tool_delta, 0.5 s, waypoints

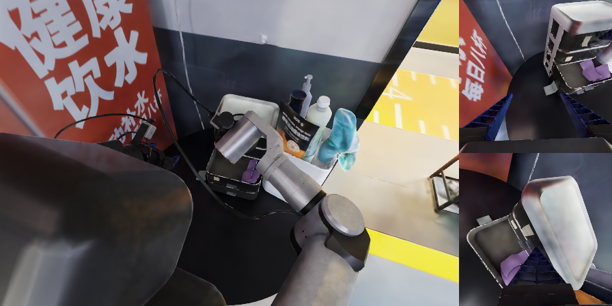R 38 640 544, -3 75 66, 62 -51 60, 0. L -221 656 501, 39 58 71, 87 0 -49, 103. Camera 895, 0 80 60, 100 0 0

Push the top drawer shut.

R454479484500485484500
